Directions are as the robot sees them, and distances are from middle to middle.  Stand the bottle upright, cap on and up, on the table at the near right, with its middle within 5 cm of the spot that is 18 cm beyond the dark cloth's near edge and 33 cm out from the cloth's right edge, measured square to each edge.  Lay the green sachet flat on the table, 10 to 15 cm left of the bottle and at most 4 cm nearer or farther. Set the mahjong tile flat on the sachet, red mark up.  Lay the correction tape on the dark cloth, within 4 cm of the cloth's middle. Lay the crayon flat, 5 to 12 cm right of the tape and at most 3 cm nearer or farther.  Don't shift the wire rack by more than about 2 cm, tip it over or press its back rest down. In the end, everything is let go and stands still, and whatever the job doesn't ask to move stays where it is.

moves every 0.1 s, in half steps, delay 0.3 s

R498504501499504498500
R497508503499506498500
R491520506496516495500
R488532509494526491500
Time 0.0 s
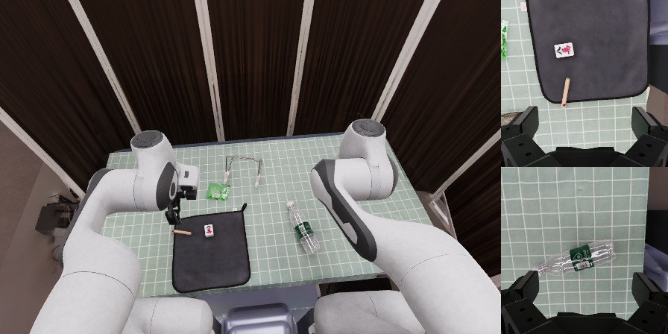C556 R565703356502600500505500400085e570619237 L442706348500600497504497400085e444620232

R481550515490536486500
R479564520487544483500
R478572525485548481500
R477574529485550481500
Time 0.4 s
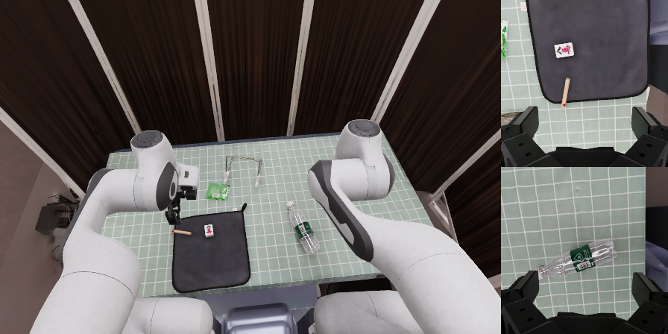C556 R564704356504600499495499400085e568618240 L442706348500600497504497400085e444620232

R478572533483550482500
R478570535485550481500
R479568537485550481500
R481568536485550481500
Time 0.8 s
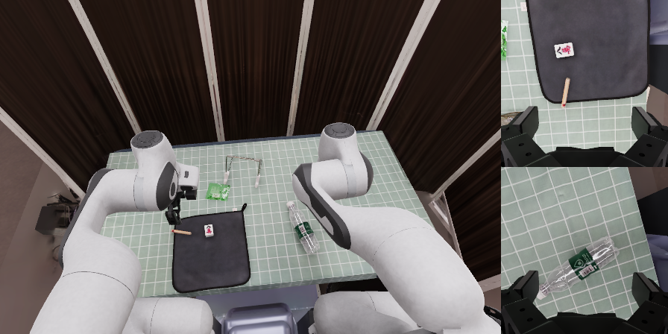C556 R559714357512599491470495405085e565615250 L442706348500600497504497400085e444620232

R480568534485550481500
R480568534484548479500
R480568532484548479500
R479568531482548480500
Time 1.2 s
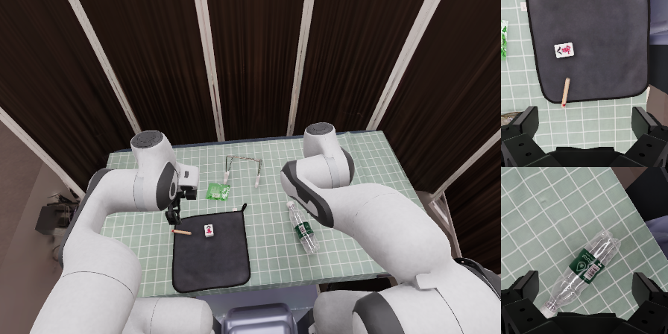C556 R555723360516597481446492416085e562612264 L442706348500600497504497400085e444620232

R479568529482550480500
R479566529482550480500
R487548522485534483500
R489544522486530485500
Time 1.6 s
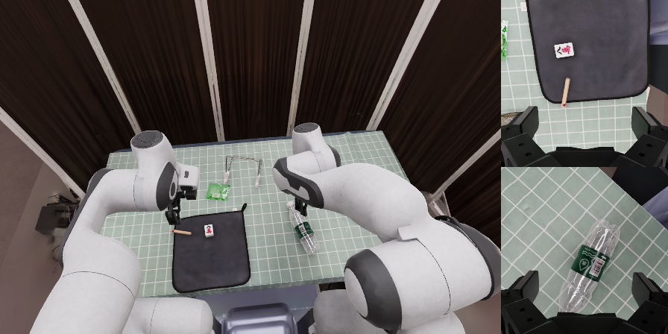C556 R551732363517594471426493433085e562612280 L442706348500600497504497400085e444620232

R491538519486528485500
R492534517488528485500
R494528514490522486500
R495528512491518488500
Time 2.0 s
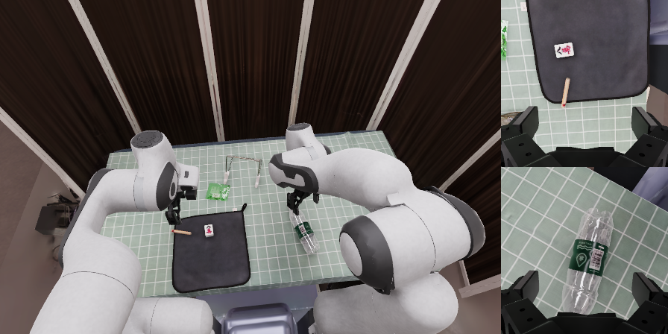C556 R548739366516591462414494449085e563614292 L442706348500600497504497400085e444620232

R494524510491516490500
R496524507491514490500
R496524507491514490500
R496520507491512490500
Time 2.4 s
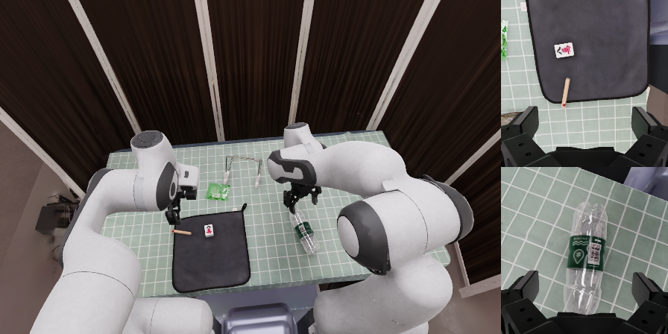C556 R547742367515589458409496459085e564616299 L442706348500600497504497400085e444620232

R496520507492512492500
R496518507494510491500
R498516507494508491500
R499512504494504493500
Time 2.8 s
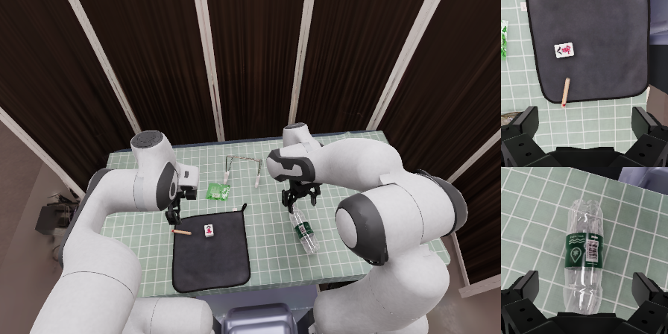C556 R546744368514588455406497465085e564617303 L442706348500600497504497400085e444620232

R501508502494502493500
R502506501495500495500
R502506501495500495500
R502506501496500495500
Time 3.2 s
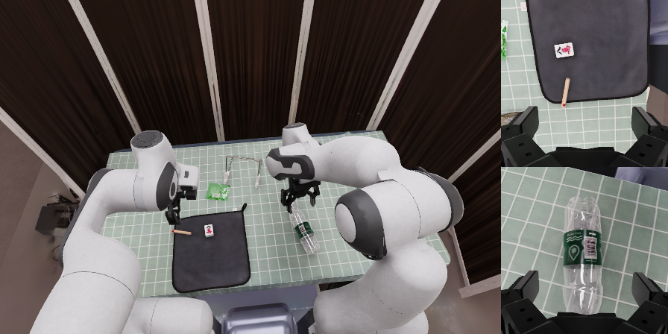C556 R545745368514588454405498467085e564618305 L442706348500600497504497400085e444620232

R502508501496500495500
R501506502
R501504502
hold
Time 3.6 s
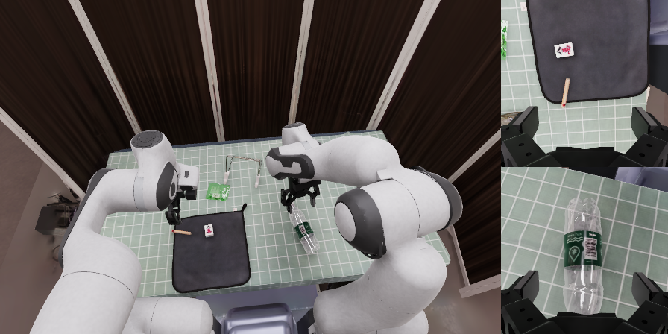C556 R545746368515587453405499468085e564619306 L442706348500600497504497400085e444620232

hold
R504498499
hold
hold
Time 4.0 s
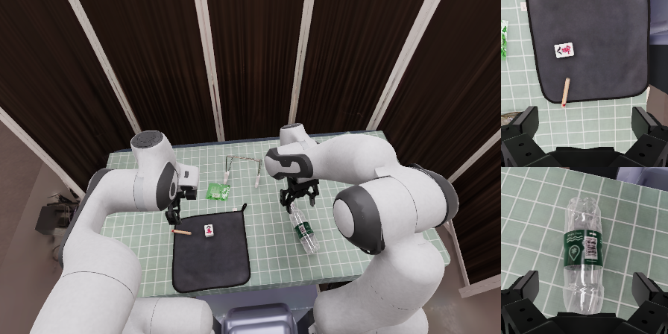C556 R545747369516586452405500468085e564619308 L442706348500600497504497400085e444620232

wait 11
R504516491
R508534483500498500500
R512562476500496500500
R512582476
R507580481
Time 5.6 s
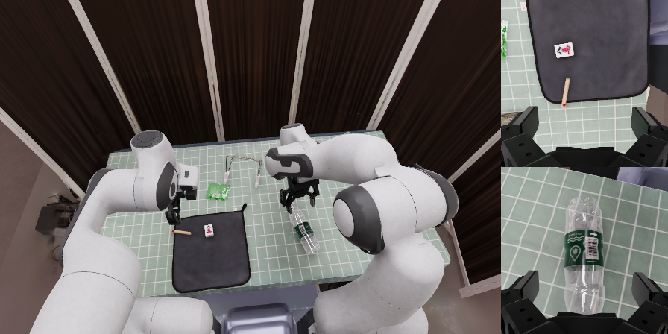C556 R546747368516586451405500468085e564620308 L442706348500600497504497400085e444620232

R503580487
R498572494
R496566499
R494560502
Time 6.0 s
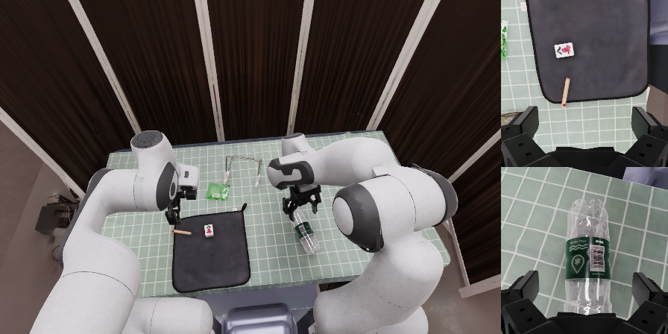C556 R549756363518586452406500466085e565620309 L442706348500600497504497400085e444620232

R495552504
R495546504
R495542504
R493542504
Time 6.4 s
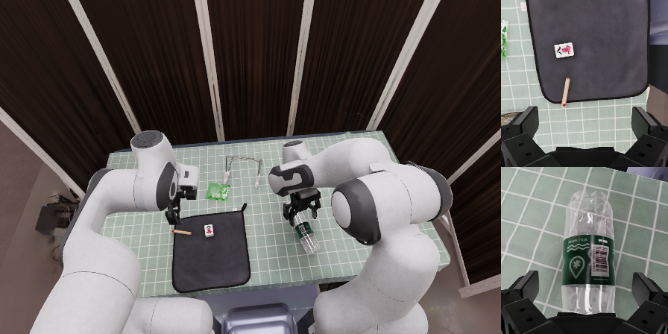C556 R549762362518586452406500465085e565622313 L442706348500600497504497400085e444620232

R493540504
R493542504
R493536504
R493530506
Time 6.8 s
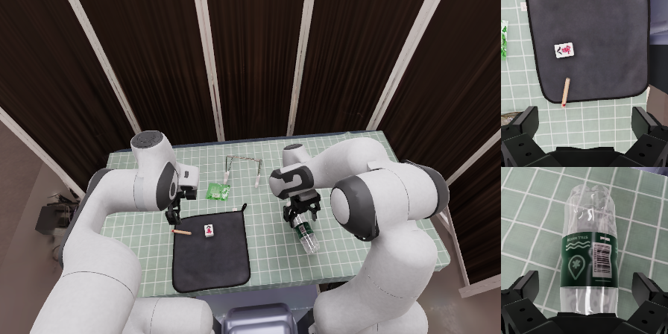C556 R549765361518586452406500465085e565623315 L442706348500600497504497400085e444620232

R493526506
R494522508
R494522508
R494522508
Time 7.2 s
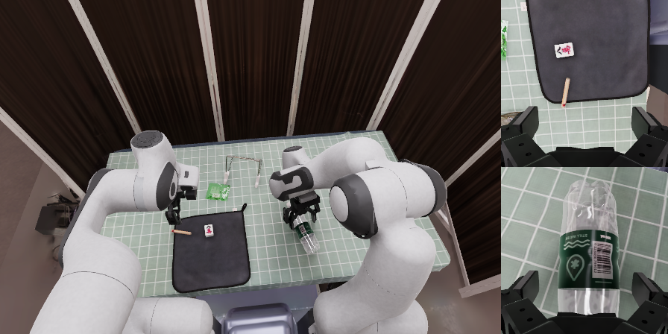C556 R549767361518586451406499465085e565624316 L442706348500600497504497400085e444620232

R493520506
R495514504
R497508503
R499502504
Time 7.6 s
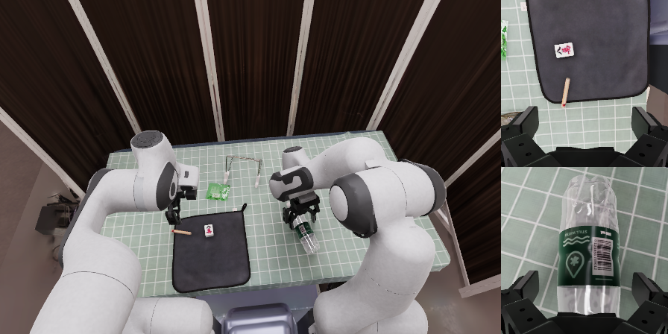C556 R549769361517586452406500466085e565625317 L442706348500600497504497400085e444620232

R500496506
R500494506
R500496506
R501496502
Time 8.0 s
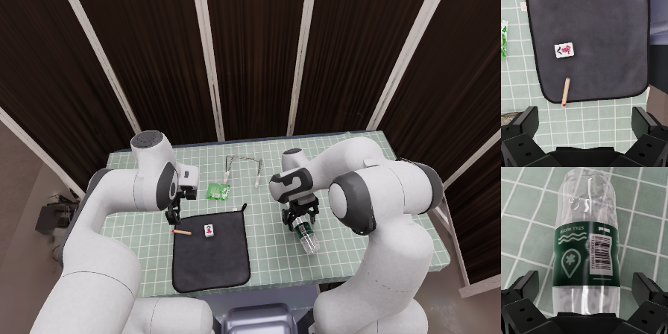C556 R549770361517586452406500466085e565625318 L442706348500600497504497400085e444620232

hold
hold
hold
hold
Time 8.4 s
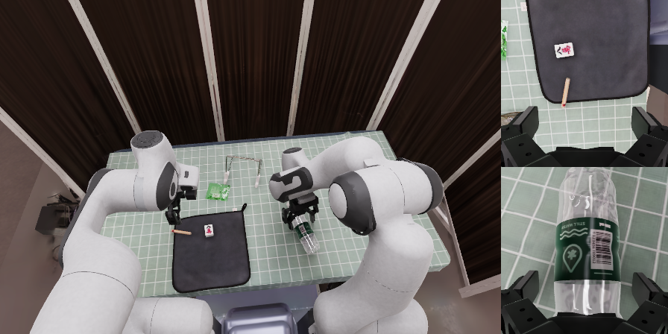C556 R548770362517586453406500466085e565625318 L442706348500600497504497400085e444620232

hold
hold
hold
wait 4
R500498500502498499460
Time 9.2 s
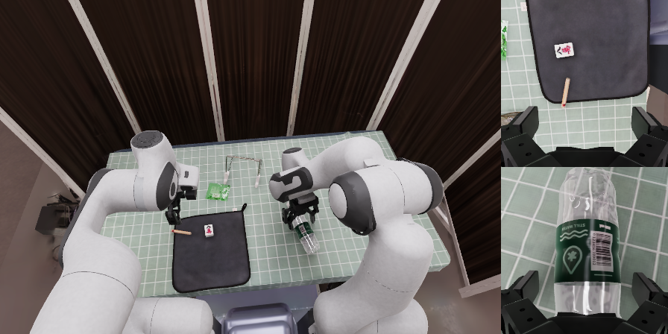C556 R549770362517586452406500466085e565625318 L442706348500600497504497400085e444620232

R498498501502498499460
R498498501500498500460
R500498500501500502460
R500498500501500502460
R500500500501500502460
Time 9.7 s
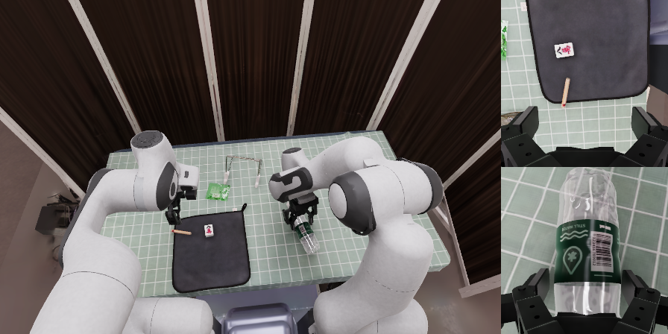C556 R549770362517586452406500466060e565625318 L442706348500600497504497400085e444620232

R500500500501500502460
hold
hold
hold
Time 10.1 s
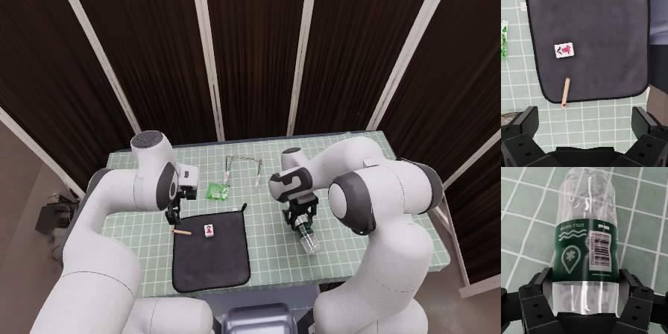C556 R548770362517586452406500466059e565625317 L442706348500600497504497400085e444620232

hold
R500472500
R501446502502500501490
R509420502513494511490
R515400500522488521490
R520406490529486531490
R524420483534484534490
R527442478539484535490
R527458476538484533490
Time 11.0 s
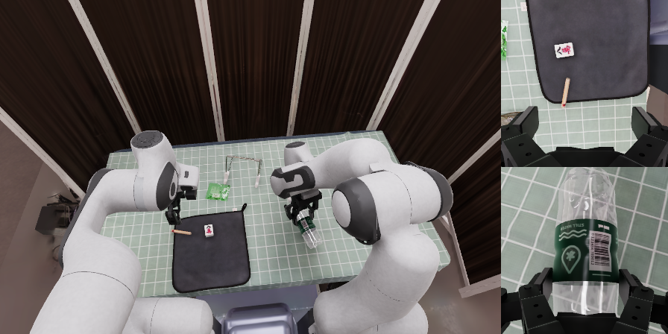C556 R550760366513591460408496460059e565620308 L442706348500600497504497400085e444620232

R525468479538482533490
R526472482538482533490
R527474486538484533490
R528476490538484533490
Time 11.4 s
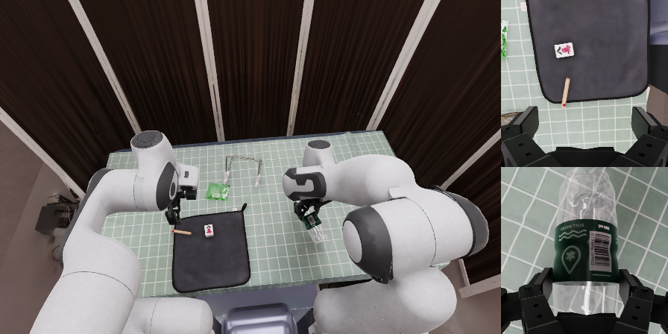C556 R554752365498598478414488450059e565613290 L442706348500600497504497400085e444620232

R526476491538484533490
R523478492538484531490
R518480491539484531490
R516480491539482531490
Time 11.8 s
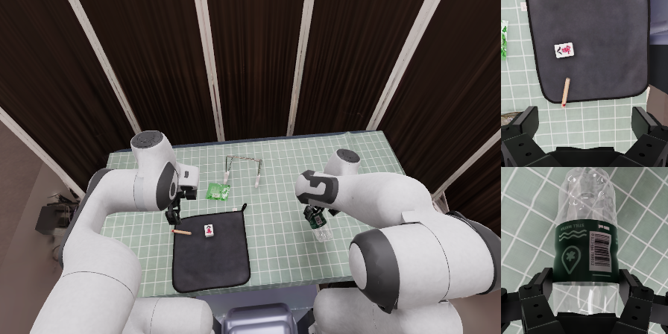C556 R559749366481598496422483440059e566612279 L442706348500600497504497400085e444620232

R516480491538482533490
R517480493538482533490
R515480496538484533490
R512478497537484536490
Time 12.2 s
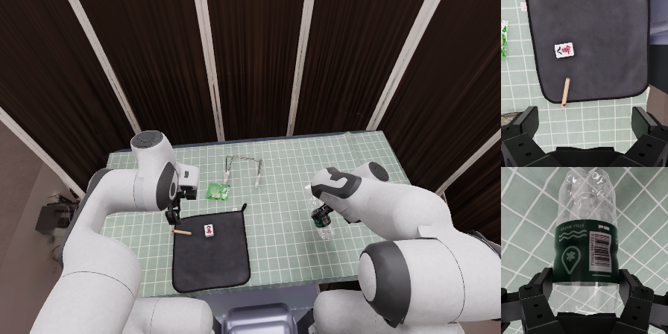C556 R563746366465593511432483429059e569611274 L442706348500600497504497400085e444620232

R508476498537482536490
R508476500537482538490
R509478504537482538490
R513482509537484538490
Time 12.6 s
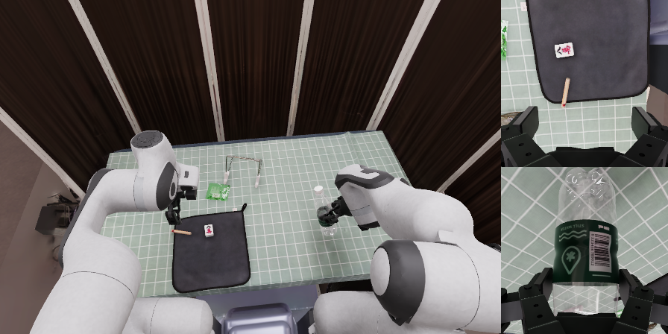C556 R568745365449583524442487420059e573611272 L442706348500600497504497400085e444620232

R518490514537484536490
R526500518535484536490
R526526520526486528490
R524546520518490522490
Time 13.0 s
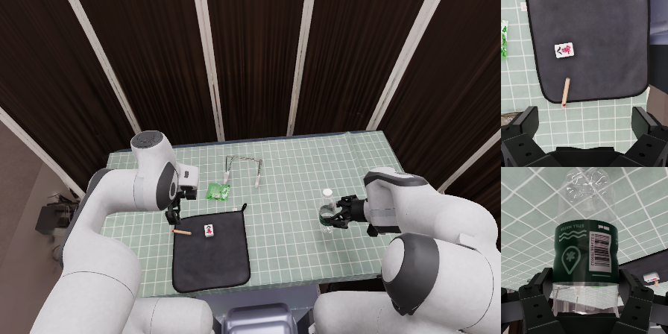C556 R569740364432565533452494412059e577612274 L442706348500600497504497400085e444620232

R516552521510494514490
R507552519505496509490
R503544518
R503534518
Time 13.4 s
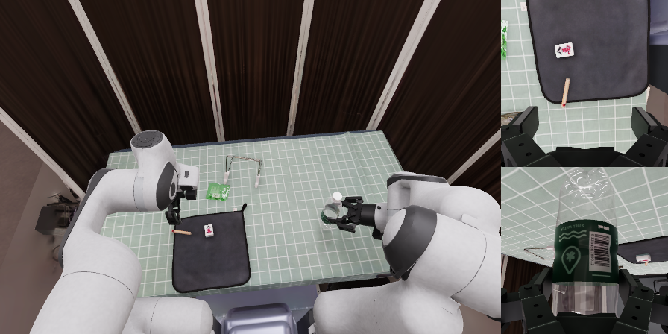C556 R572742364423552536458500409059e579613283 L442706348500600497504497400085e444620232

R500526516
R500524516
R498526515
R498528515
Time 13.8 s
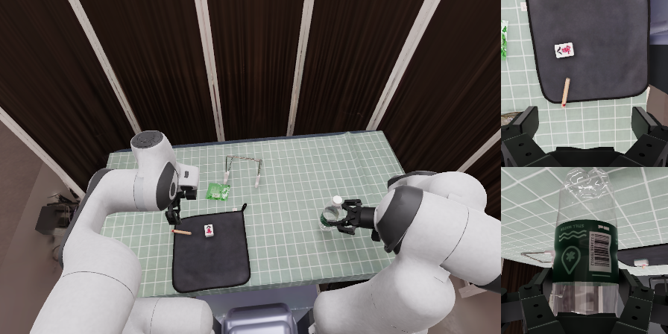C556 R573748364422552534460500408059e580615293 L442706348500600497504497400085e444620232

R498526515
R498522515
R496516516
R496512516
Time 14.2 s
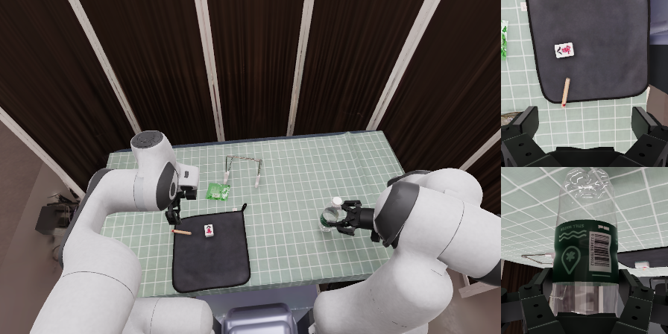C556 R573750364422552535460500409059e580615295 L442706348500600497504497400085e444620232

R496510516
R497510511
R500510506
R501506502
